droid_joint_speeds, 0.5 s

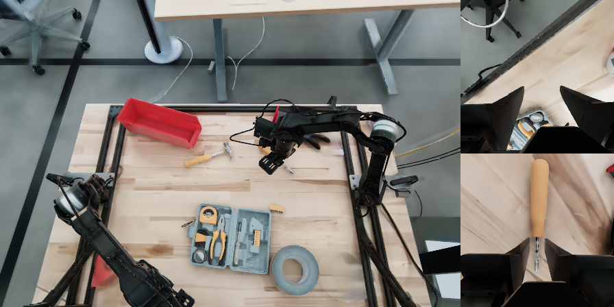R joints -26 107 64 -47 0 18, 140 -179 21, -1 0 -100, 72 -69 0, 22. L joints -46 122 99 -67 0 77, -295 179 77, 0 0 -100, 55 83 0, 65. Camera -309 -19 1014, 43 2 -90, 1 -100 -2

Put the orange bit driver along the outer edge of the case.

[0.00, 0.00, -0.02, 0.03, 0.00, 0.01, 1.00, 0.00, 0.00, 0.00, 0.00, 0.00, 0.00, 0.19]
